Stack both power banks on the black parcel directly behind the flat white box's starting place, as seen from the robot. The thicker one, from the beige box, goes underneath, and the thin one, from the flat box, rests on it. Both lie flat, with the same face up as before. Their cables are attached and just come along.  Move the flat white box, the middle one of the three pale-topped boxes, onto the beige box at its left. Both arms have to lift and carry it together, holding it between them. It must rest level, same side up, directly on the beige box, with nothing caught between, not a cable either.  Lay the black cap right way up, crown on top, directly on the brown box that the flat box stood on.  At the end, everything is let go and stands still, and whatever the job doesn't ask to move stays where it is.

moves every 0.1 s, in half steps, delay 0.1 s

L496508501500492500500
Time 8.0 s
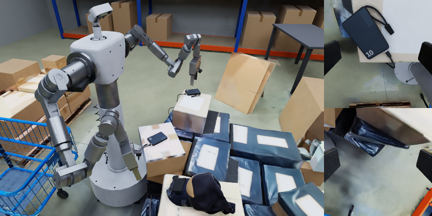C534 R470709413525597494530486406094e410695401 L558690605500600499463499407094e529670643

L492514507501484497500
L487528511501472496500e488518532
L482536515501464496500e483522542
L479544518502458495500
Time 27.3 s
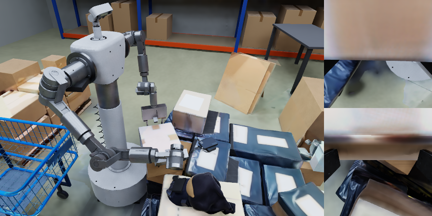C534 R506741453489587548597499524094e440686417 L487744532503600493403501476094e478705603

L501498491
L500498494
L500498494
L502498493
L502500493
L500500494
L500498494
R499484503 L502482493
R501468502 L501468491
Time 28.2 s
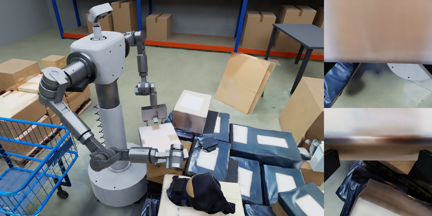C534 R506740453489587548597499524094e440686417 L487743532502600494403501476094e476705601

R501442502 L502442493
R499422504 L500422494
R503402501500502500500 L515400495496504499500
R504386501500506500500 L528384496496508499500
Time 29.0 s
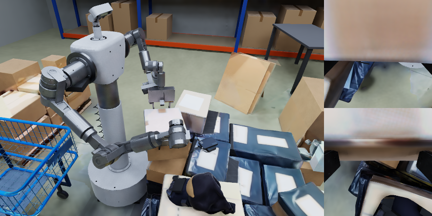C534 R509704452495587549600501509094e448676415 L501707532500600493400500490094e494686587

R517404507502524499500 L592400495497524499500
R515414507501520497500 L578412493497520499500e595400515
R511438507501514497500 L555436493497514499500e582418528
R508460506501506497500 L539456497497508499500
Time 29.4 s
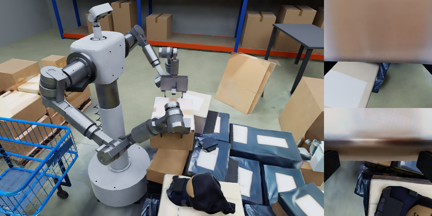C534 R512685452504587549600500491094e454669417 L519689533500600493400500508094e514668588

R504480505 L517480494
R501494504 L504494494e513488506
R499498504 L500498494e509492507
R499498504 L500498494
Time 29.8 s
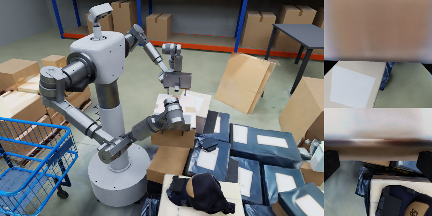C534 R513682452505587549599500489094e455668417 L522685533499600493401500512094e519662590

L498498494
R499498504 L498498494
L500498494
L500498494
R508498523506500500500 L511500513
R515500543511502500500 L522500532498500501500
R527500575513504500500 L542500564499504503500e550488580
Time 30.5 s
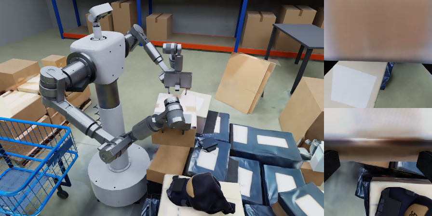C534 R513682454506587550599500488094e456668418 L523685534499600493401500512094e520661592

R536502600515506499500 L554502587499506503500e562484607
R542502617515506499500 L567502604499506503500
R543500621513506500500 L568502607499506503500
R543500625512506498500 L569502609499506503500
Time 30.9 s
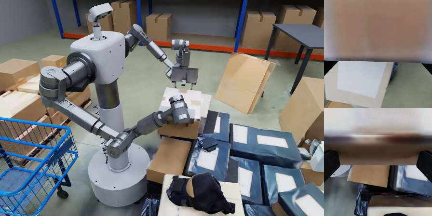C534 R522683475509581558598502482094e459670431 L536685555497600493402498517094e531660614

R543500625512508498500 L569502609499506503500e530486621
R545500626513508500500e510504588 L569502609499506503500e525482623
R545500626513506500500e509498586 L569502611499506503500
R543500627515508499500 L569504609499506503500
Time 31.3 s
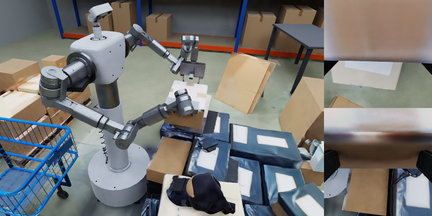C534 R531683500513576564597503476094e461671448 L550686579495600494403496523094e536658637

R543498627514508497500 L569504609499506503500
R543498627512508498500 L569502609499506503500
R543498627512508498500 L566502608499506503500
R538504614508506499500 L560508596499506503500
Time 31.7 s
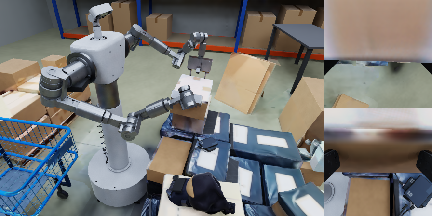C534 R541684526518570569595505470094e462670462 L565687603492600494405494530094e536654657

R533510599503506501500 L552514581499504503500
R518522555e503494516 L528526543
R505530520e495512493 L507538508
R501528502 L500534494
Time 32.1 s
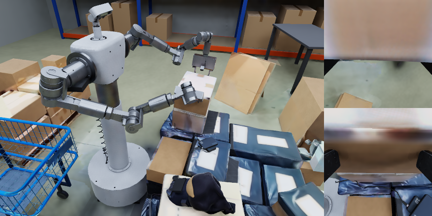C534 R547688541520569569594506467094e462668470 L573691617491599494406493533094e535652667

R499520504 L498524494
R499510504 L498512494
L498504494
L497500492
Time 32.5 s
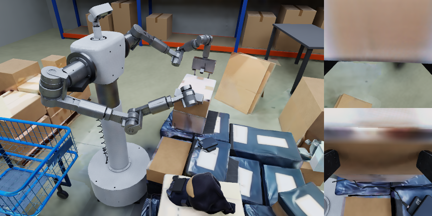C534 R547692541521569570594505467094e462669469 L573695617491599494406493533094e534654668

L497500492
L498500494
L500500494
L499500492
L497498492
L497498492
L500500494
L500500494
L497500492
L497500492
L500500494
L500500494
L503498509
L509498524
R494498483 L517498541
R487498462 L520496550
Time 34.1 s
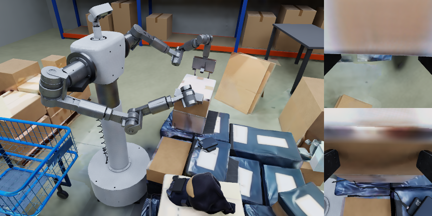C534 R546691541521568570594505468094e461670469 L574695619491599493406493533094e533653670

R476506432498510501500 L520480557
R470512411495518504500 L522464560
R466522393489532506500e460560440 L519464546
R465526385486544507500e453562438 L513472531
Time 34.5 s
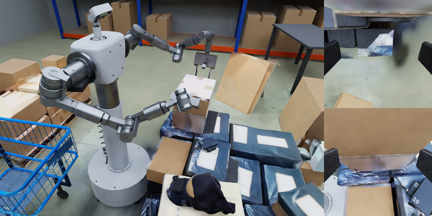C534 R541692527527570566590506458094e456678462 L579690631491599493406494532094e533649676

R462532382484546508500 L505486515
R462530382484546508500 L501494504
R465530383486546507500
R467530382486546507500
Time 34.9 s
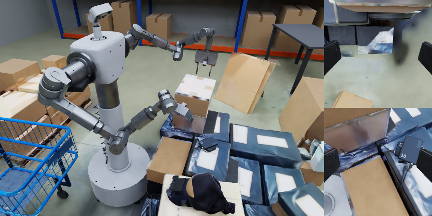C534 R534697502542578546570504429094e447689452 L580687634491599493406494532094e533646678

R470530381488546508500
R472530380490546508500
R477530381492544507500
R478532380494544506500
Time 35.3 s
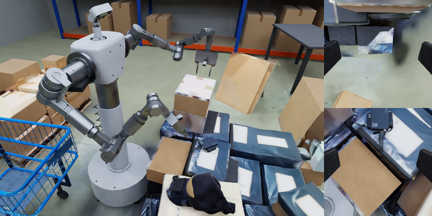C534 R528703477549584524542501409094e440695445 L580687634491599493406494532094e533646678

R482534379496546506500
R483534381496544506500
R485534380498544505500
R487534379497544503500
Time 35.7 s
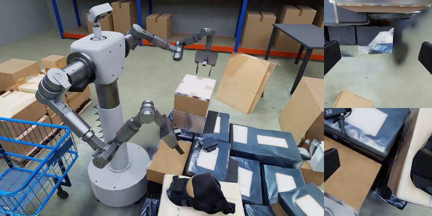C534 R524710452550586505509500400094e433699439 L580687633491599493406494532094e533646678

R487534379497544503500
R487534379498544505500e478504463
R487530392499538504500e486500467
R489526404499534503500
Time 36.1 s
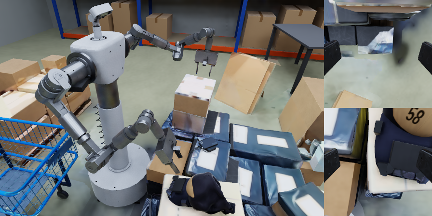C534 R521717427547588487477498403094e428700433 L580687633491599493406494532094e533646678

R493520432499524503500
R495512457499516503500
R497506480500508500500
R500502494
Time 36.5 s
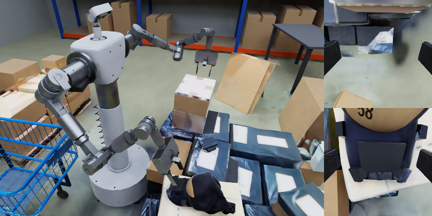C534 R520721414543588480462497408094e427700430 L580687633491599493406494532094e533646678

hold
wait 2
R503516497499500503500
R505532496
R511540494501502502500
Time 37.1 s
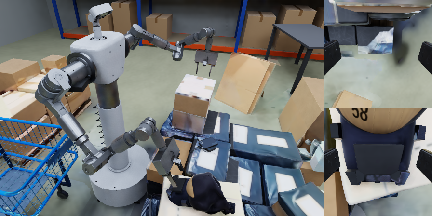C534 R521722413542588479461497408094e427701430 L580687633491599493406494532094e533646678

R514544493
R514534493
R511526494
R509518495
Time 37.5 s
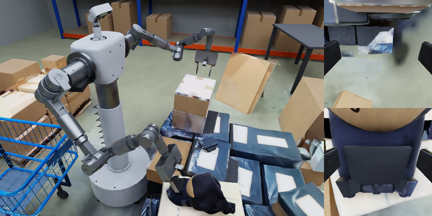C534 R523730412542589479460497408094e425702430 L580687633491599493406494532094e533646678

R507516495
R506508498500500500466
R502502499500500500466
R500500500500500500476
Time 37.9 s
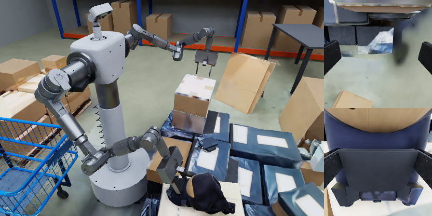C534 R525733411542589479460497408084e425702430 L580687633491599493406494532094e533646678

R500500500500500500477
R500500500500500500477
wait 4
R501480502
R499460503
R492458526500484500490
R488464549502468499490
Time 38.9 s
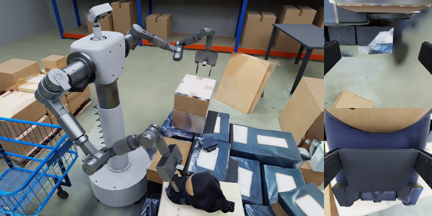C534 R523729412541589480462497407084e426701430 L580687633491599493406494532094e533646678

R483476570502456499490
R478486580502450499490
R475488585502448499490
R473488586503446501490
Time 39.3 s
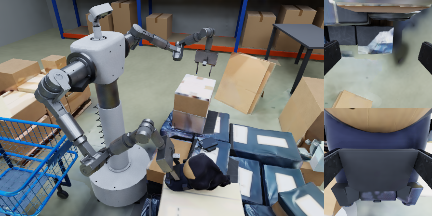C534 R519724428545589496495498400084e424702428 L580687633491599493406494532094e533646678

R476490583503446501490
R477492578502448499490
R479496571502448499490
R479502567502446499490
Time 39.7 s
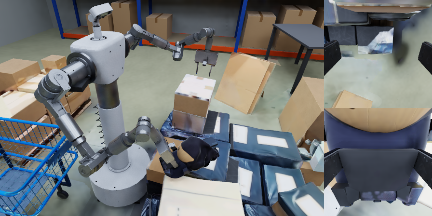C534 R514723445542589515535499406084e423702427 L580687633491599493406494532094e533646678

R482506562500446500490
R483508559500448500490
R483508559500448500490
R483510559500446500490
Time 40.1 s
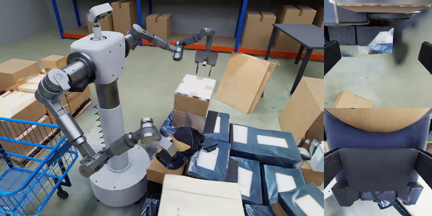C534 R510724458533589530569499428084e424701425 L580687633491599493406494532094e533646678

R482510557500446500490
R482512557503448501490
R486554545503460501490
R491596533500470500490
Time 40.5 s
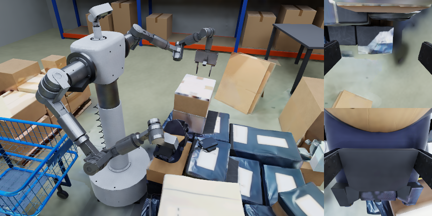C534 R507728470519589541592499460084e427699425 L580687633491599493406494532094e533646678

R493608517500486500490
R498602505
R498574501
R499548503
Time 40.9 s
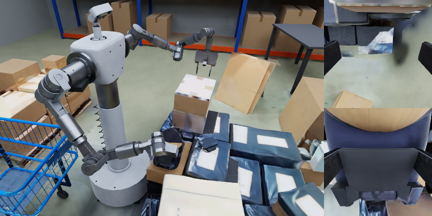C534 R505749473514589543595499469084e422703428 L580687633491599493406494532094e533646678

R501530502
R500522500
R501512502
R501504502
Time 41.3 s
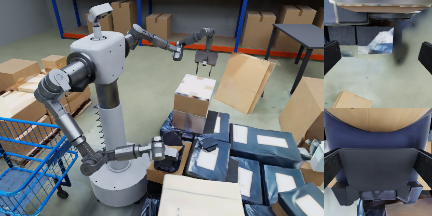C534 R506754473515589543595498470084e420704428 L580687633491599493406494532094e533646678

hold
hold
hold
R500500500500502500514
R502500499500502500511
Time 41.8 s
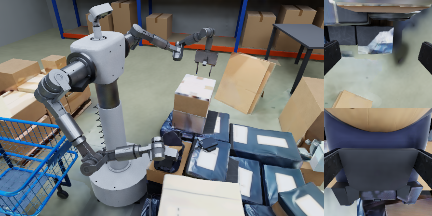C534 R506755473515589543595499469086e420704428 L580687633491599493406494532094e533646678

R500500500500500500505
hold
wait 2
R498486494
R495472487
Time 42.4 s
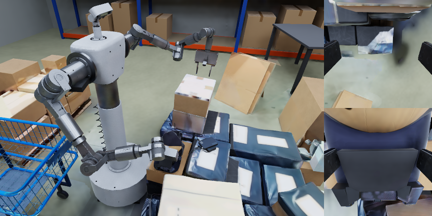C534 R506755473515589543595499469094e420704428 L580687633491599493406494532094e533646678

R494448477
R492430471
R492414471
R492402473
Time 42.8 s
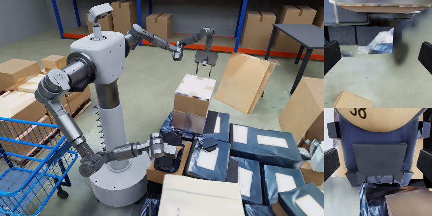C534 R504743468515589543595499469094e422702425 L580687633491599493406494532094e533646678

R496412478
R498426482
R498448488
R499464492
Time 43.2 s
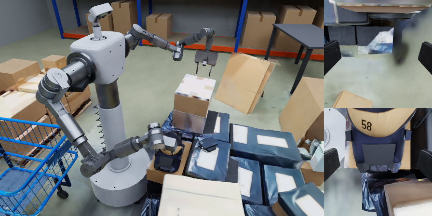C534 R503726464515589543595499469094e427698421 L580687633491599493406494532094e533646678

R499484496
R499496498
hold
hold
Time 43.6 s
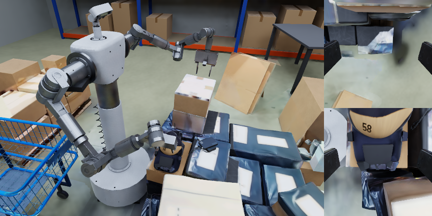C534 R503723463515589543595499469094e429696420 L580687633491599493406494532094e533646678

hold
hold
hold
hold
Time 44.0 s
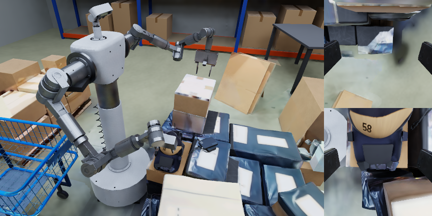C534 R503723463515589543595499469094e429696420 L580687633491599493406494532094e533646678

hold
hold
hold
hold
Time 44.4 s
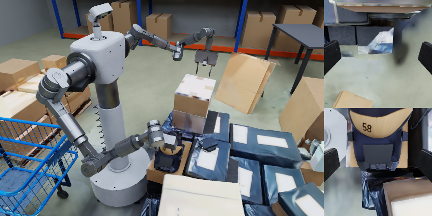C534 R503723463515589543595499469094e429696420 L580687633491599493406494532094e533646678

hold
hold
hold
hold
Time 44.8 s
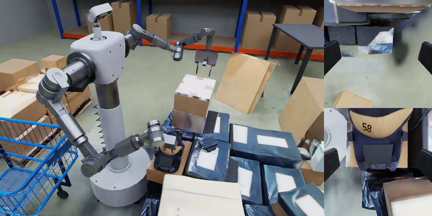C534 R503723463515589543595499469094e429696420 L580687633491599493406494532094e533646678

done
